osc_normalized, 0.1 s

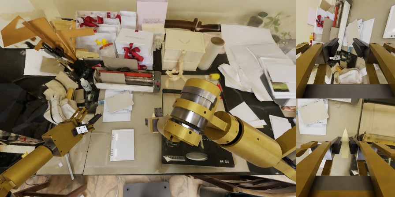R 496 -24 135, 37 3 -93, 5 -100 -1, 21. L 543 244 151, 76 -30 -57, -63 -17 -76, 40. Camera 306 34 703, 47 -5 -88, -4 -100 4

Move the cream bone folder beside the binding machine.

[-0.023, 0.017, -0.024, 0.000, 0.000, 0.000, 0.62, 0.000, 0.000, 0.000, 0.000, 0.000, 0.000, 0.10]
